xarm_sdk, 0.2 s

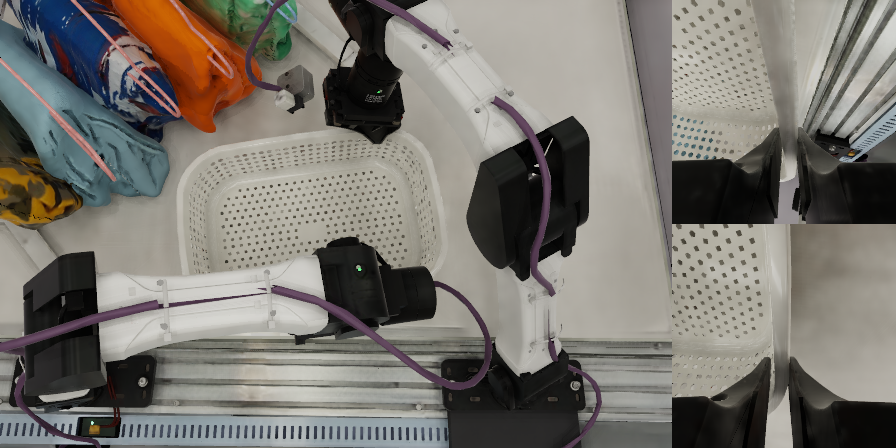R 340 -103 129, -13 23 -96, 99 10 -11, 15. L 93 2 118, 17 14 -97, -97 -13 -19, 12. Camera -28 -48 869, 30 -1 -95, 1 -100 1
right.set_servo_cartesian([339.7, -103.0, 129.0, -173.3, -14.0, 94.3])
right.set_gripper_position(145)
left.set_servo_cartesian([93.0, 1.7, 118.1, -168.8, 6.8, -81.2])
left.set_gripper_position(114)

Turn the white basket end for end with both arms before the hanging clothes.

right.set_servo_cartesian([326.3, -104.8, 105.1, -169.8, -10.7, 97.6])
right.set_gripper_position(0)
left.set_servo_cartesian([85.0, 4.2, 107.4, -169.9, 8.5, -78.3])
left.set_gripper_position(0)
